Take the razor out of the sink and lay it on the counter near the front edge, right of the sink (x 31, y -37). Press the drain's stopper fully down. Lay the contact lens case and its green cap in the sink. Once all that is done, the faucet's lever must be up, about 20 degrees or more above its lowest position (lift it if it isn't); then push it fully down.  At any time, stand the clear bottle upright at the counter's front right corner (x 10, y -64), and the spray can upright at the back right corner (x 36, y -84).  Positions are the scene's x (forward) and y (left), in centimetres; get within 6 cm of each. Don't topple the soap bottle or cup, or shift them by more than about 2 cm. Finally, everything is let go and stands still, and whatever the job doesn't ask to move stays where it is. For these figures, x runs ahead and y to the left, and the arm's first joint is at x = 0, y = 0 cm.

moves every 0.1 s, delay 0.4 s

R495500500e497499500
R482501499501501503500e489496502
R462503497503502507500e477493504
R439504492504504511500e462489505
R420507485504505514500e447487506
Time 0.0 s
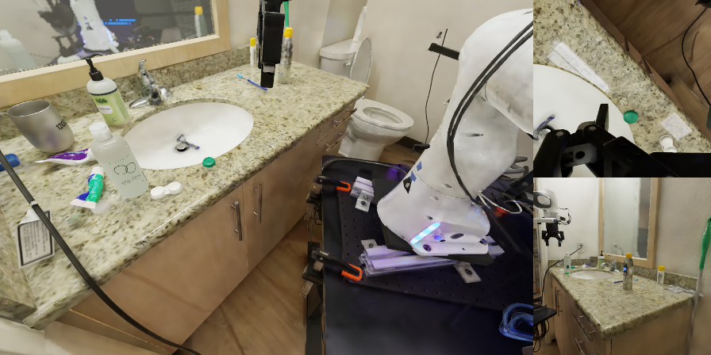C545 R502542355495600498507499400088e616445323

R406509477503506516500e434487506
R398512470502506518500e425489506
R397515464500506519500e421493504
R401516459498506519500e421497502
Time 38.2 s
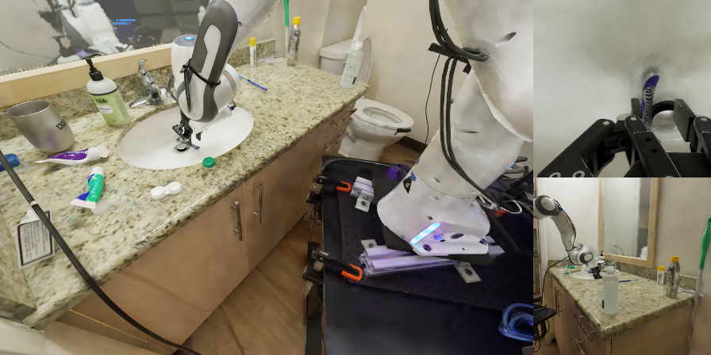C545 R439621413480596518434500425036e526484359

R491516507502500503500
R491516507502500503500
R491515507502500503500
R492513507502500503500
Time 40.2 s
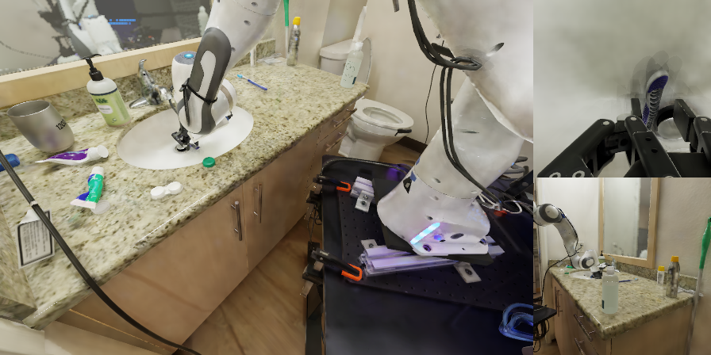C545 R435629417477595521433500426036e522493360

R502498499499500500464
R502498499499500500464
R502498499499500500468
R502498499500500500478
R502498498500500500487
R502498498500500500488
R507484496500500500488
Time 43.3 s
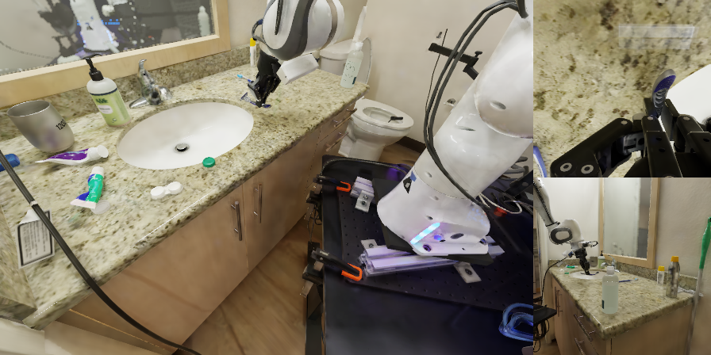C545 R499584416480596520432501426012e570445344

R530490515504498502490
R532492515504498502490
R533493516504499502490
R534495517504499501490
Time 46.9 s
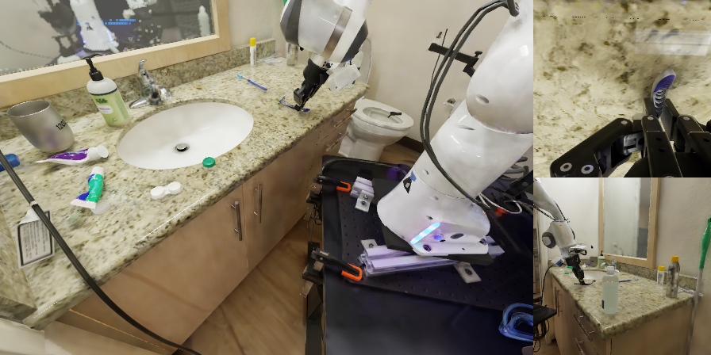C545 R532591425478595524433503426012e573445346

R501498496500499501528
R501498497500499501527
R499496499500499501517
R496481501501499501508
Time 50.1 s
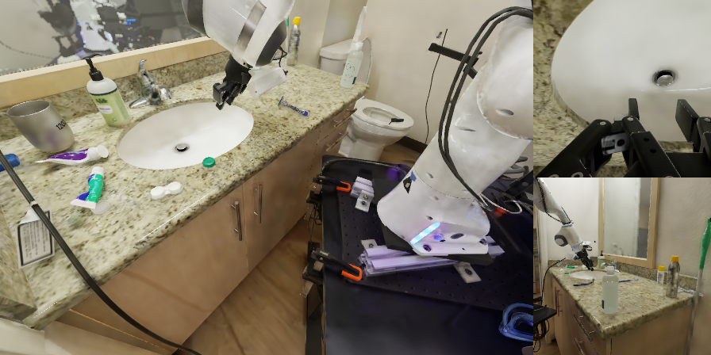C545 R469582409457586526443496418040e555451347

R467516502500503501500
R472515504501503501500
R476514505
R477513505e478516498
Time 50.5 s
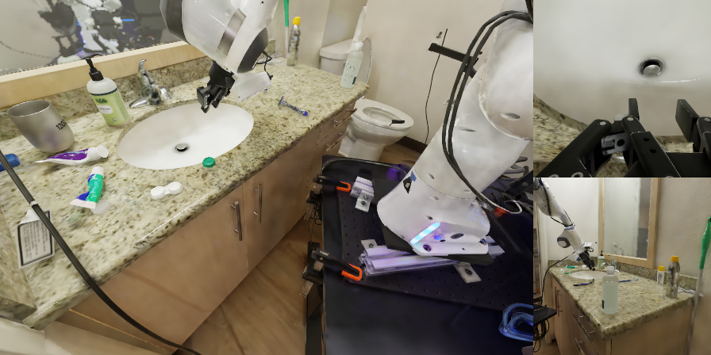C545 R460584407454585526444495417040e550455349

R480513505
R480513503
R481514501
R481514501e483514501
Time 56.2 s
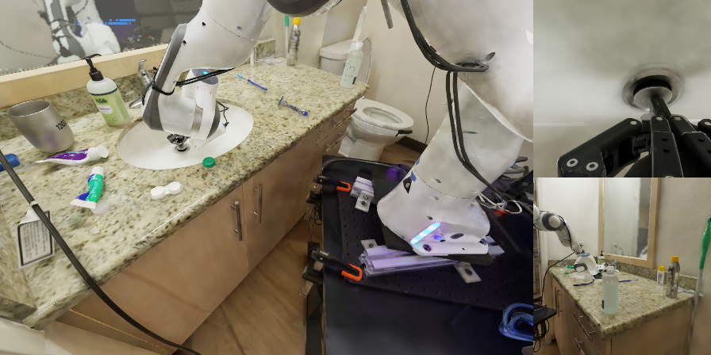C545 R423629418454585526444495418000e518502358

R501505502
R502505502
R502505501
R503505501
R503505501
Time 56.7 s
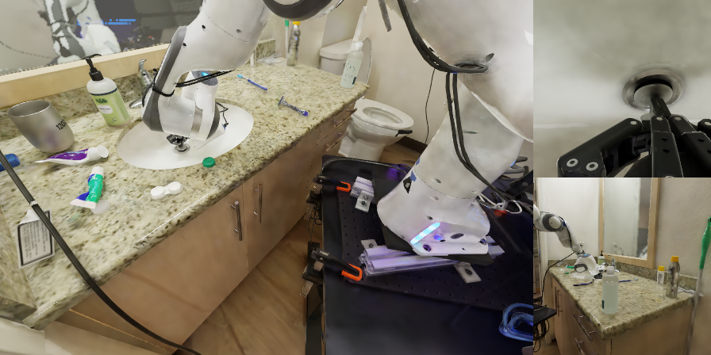C545 R423629418453584527443494418000e518503358

R503505500
R503505500
R503505500
R503505500
R507491498
R511477496
R520455488500501500540
R528434480500501500540
R527439479500500500540
R535432470499500499540
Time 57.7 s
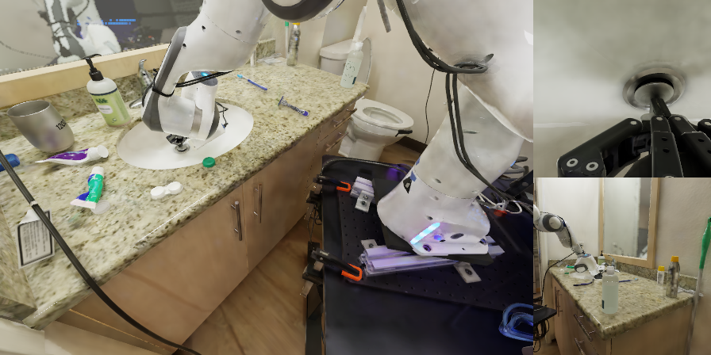C545 R422629418453584527443494418000e518502358

R544431463499500499531
R541446468499500498521
R545441464499499498512
R548436464
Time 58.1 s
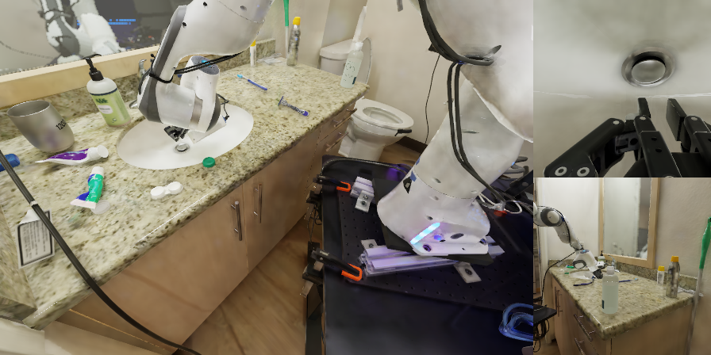C545 R424619417452583528443495418028e521494357

R542447470
R543442463500496496500
R545439457500493495500
R539451462499494495500
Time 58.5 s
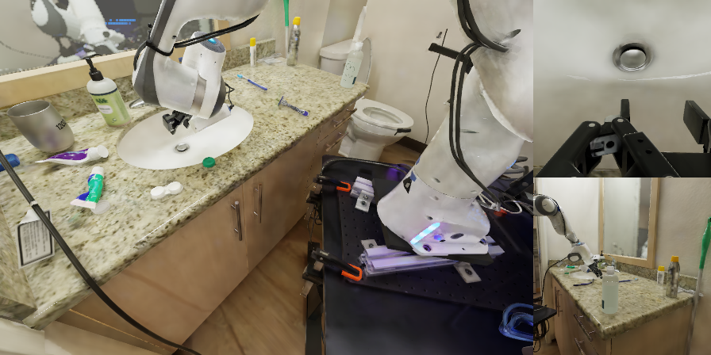C545 R431605410452583528442493419054e527479353

R534459454498491493500
R531469450497487491500
R527479457497487491500
R524484454497485489500
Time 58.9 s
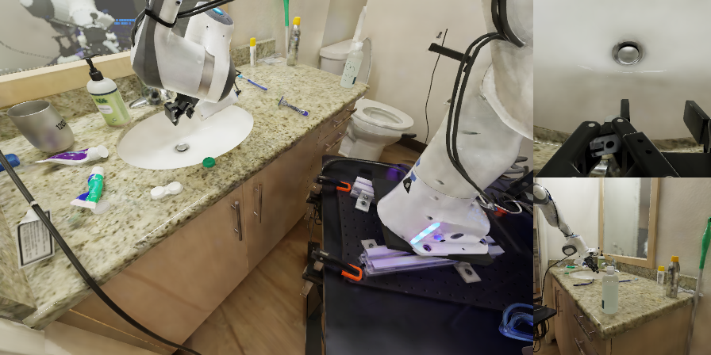C545 R438592403453584528445497416054e533467344

R523487452497482488500
R521488449497479486500
R520487446496478486500
R519486444496477486500
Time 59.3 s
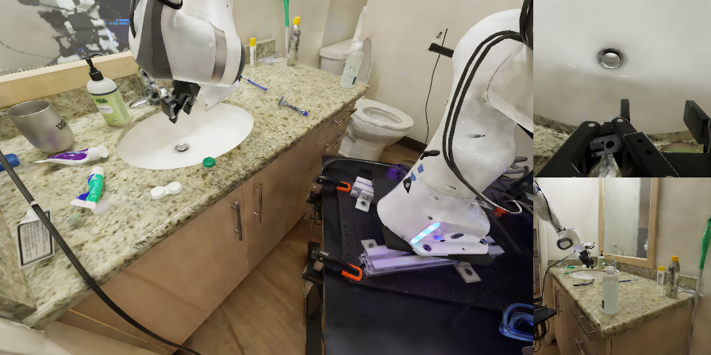C545 R441584393457587523454501411054e539459332

R518486444496477486500
R518486443496478486500
R517485443496478486500
R514486455496484490500
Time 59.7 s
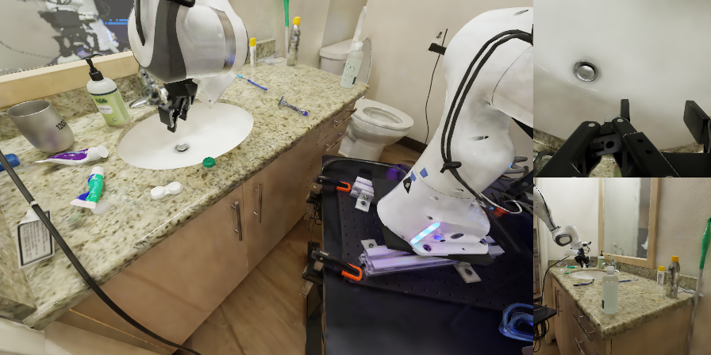C545 R443583379467593514476507403054e543455326

R511484456497485491500
R511484455497485491500
R510485455497485491500
R510484451497486491500
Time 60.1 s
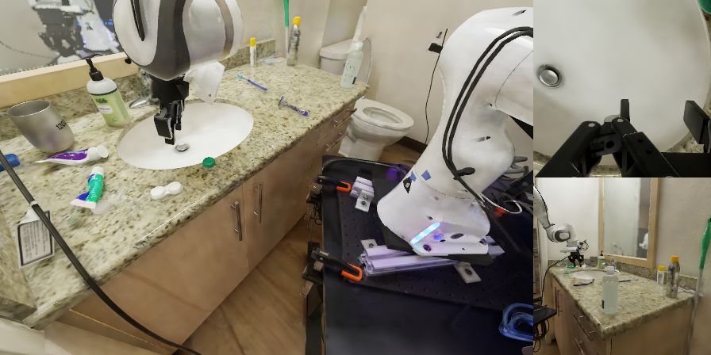C545 R446582364479597507500507400054e547453323

R509483451497487492500
R509483453496488493500
R509484457496490494500
R509485468497493495500
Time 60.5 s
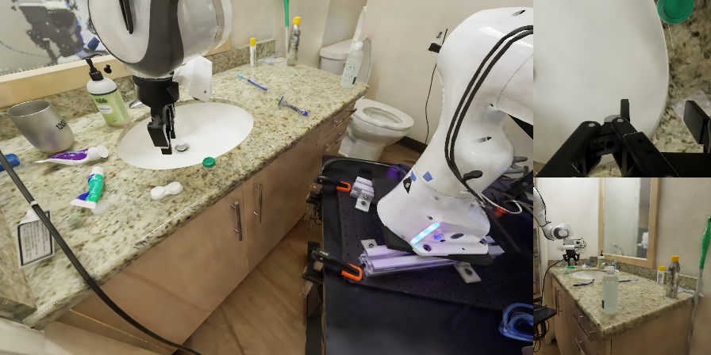C545 R447581353488599505516507401054e548452321

R509486473497494496500
R509486476497495497500
R508487477497496497500
R508487478497496497500
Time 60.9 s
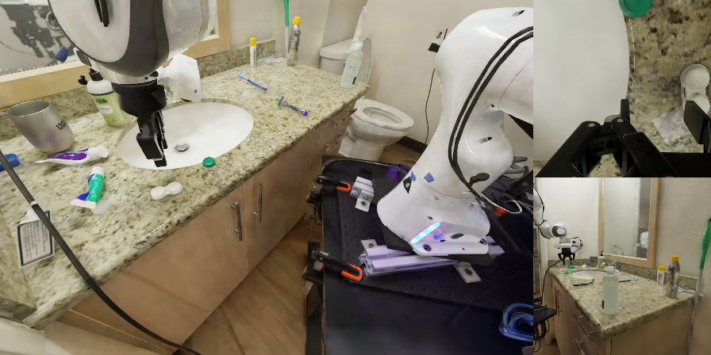C545 R448579342495600503528504404054e549451318

R508487479497496498500
R508487480497497498500
R508487481497497498500
R508487481497497498500
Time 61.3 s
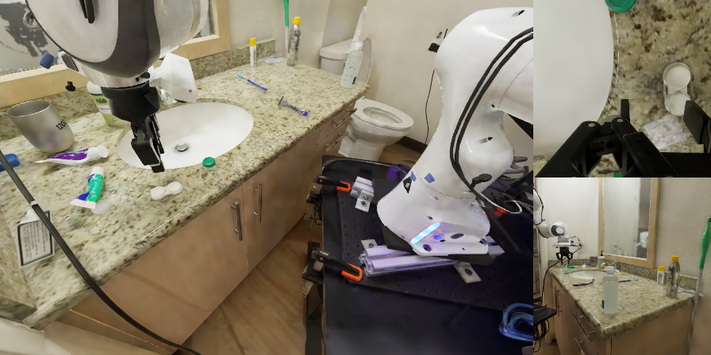C545 R448579338497600503532504405054e549451318

R508487484497498498500
R508488487497498499500
R508489489497499499500
R508489490497499499500
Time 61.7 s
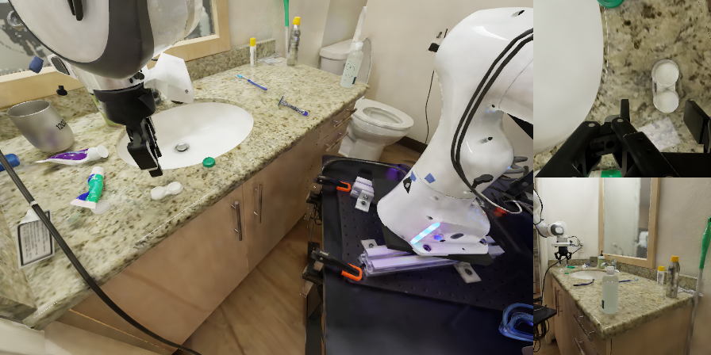C545 R448578334499600503535503406054e549451317

R508489490497499499500
R507489491497499499500
R506489492
R505492494
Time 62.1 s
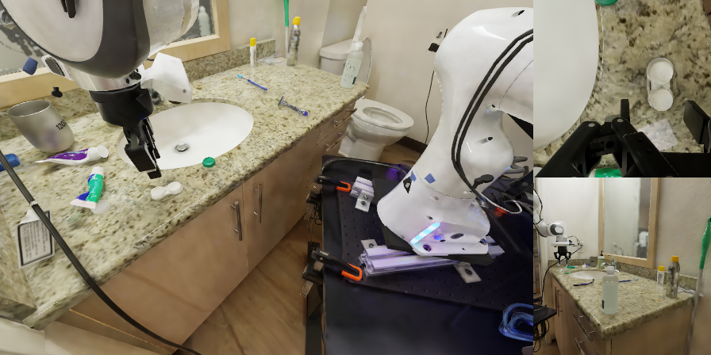C545 R448578332500600503536503407054e550451317

R504496497
R504500499
R504503500
R503504500
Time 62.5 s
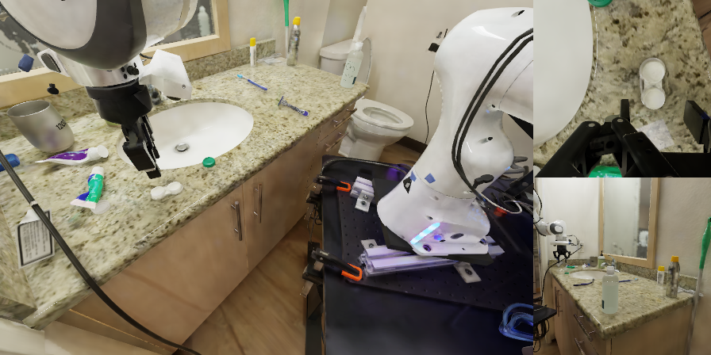C545 R449576331501600501537501407054e551451317

R501503500
hold
R498500501
R497500501
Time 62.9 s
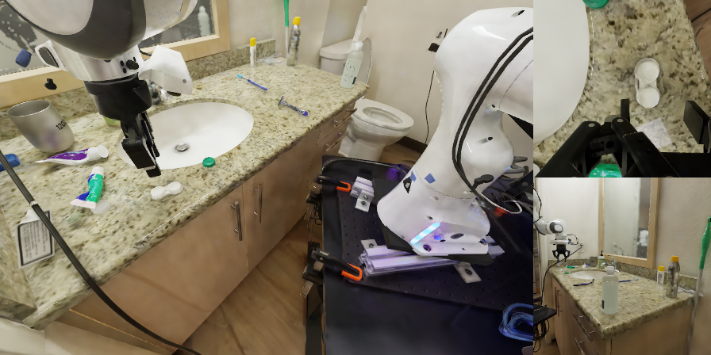C545 R450575330501600500537500407054e552450318

R497500501
R497500501
R497500501
R498500500
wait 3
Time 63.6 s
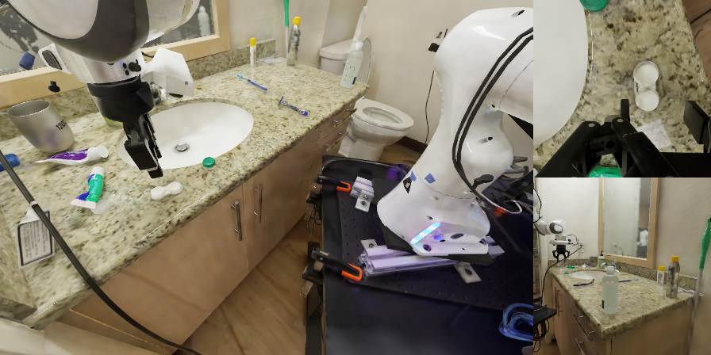C545 R451575330502600500537500407054e552450318

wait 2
R500509499500498500500
R500517497500495500500
R501527496500494500500
R500533497500495500500
R499535498500496500500
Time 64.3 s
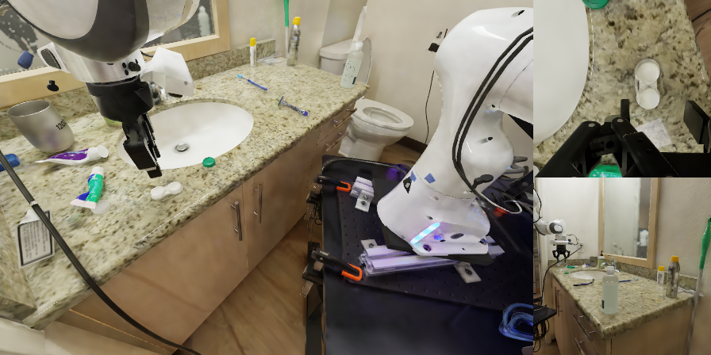C545 R450575330501600500537500407054e552450318

R497529499
R496525500
R496521500
R496518501
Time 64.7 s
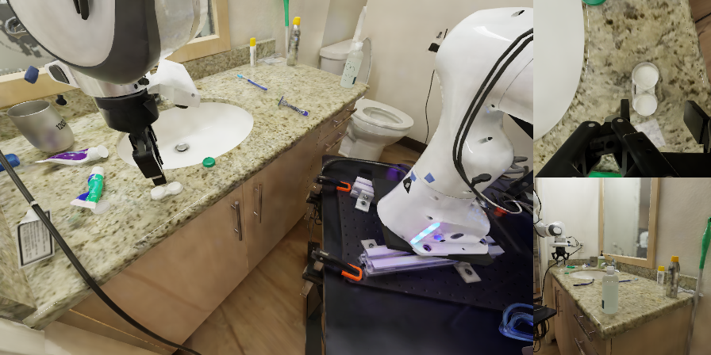C545 R451580329500600500542500409054e550451317

R496517501
R497515501
R497514500
R497513500
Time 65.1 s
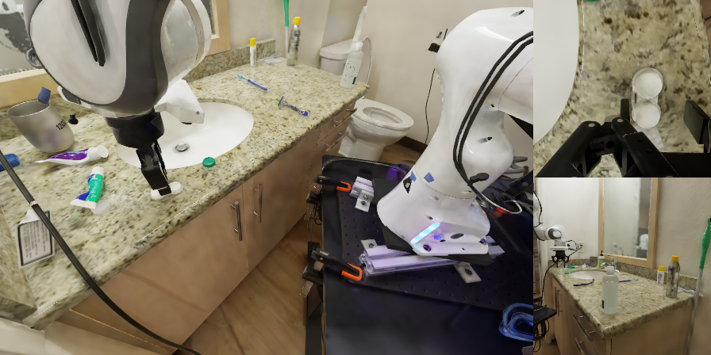C545 R451586329500600500544500410054e547453316

R497513500
R497512500
R497511500
R497509500
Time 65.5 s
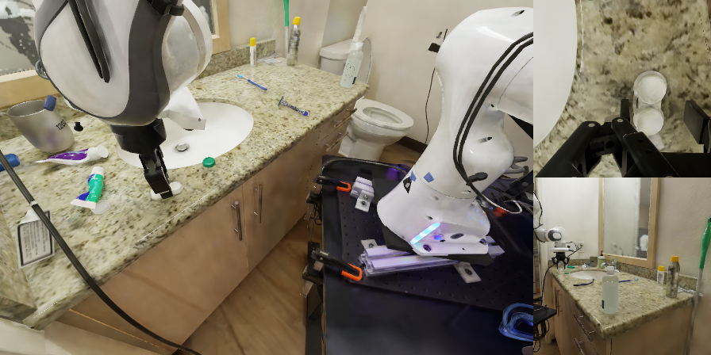C545 R451589329500600500544500410054e545454316

R497507500
R497506500
R497506500
R497505500
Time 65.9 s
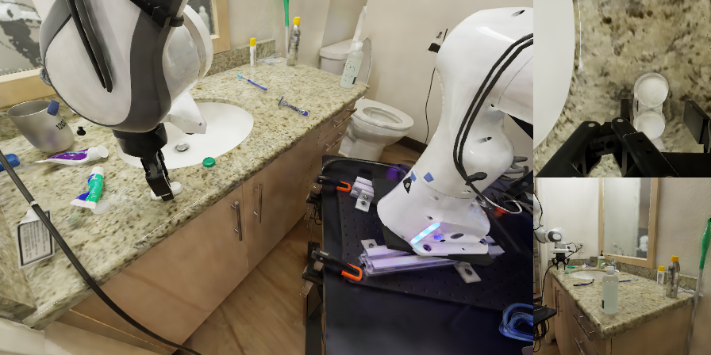C545 R451591329500600500544500410054e544455315

R497504500
R496502500
R496500500
R497499500
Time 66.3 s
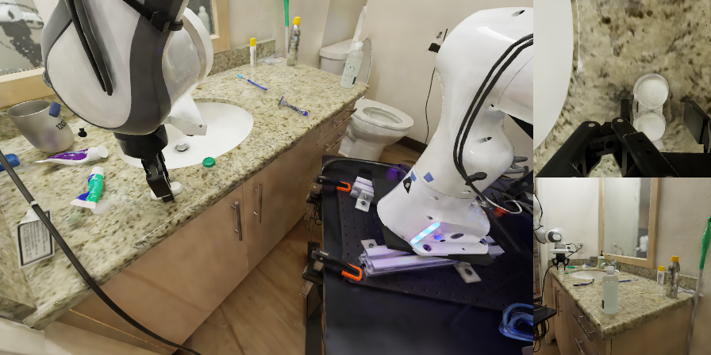C545 R451592329500600500544500410054e544455315

hold
hold
hold
hold
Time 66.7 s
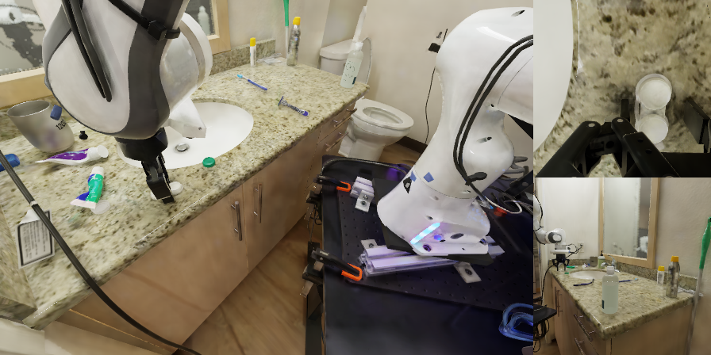C545 R451593329500600500544500410054e543456315

hold
R501499500500500499460
R501499500500500499460
R501499500500500499460
R502499500500500499460
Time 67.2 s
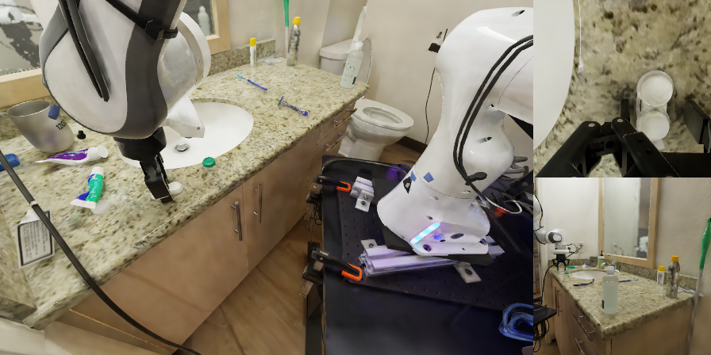C545 R450593329500600500544500410054e543456315

R502500500500500499470
R502500500500500499471
R499487506500500500471
R496474511
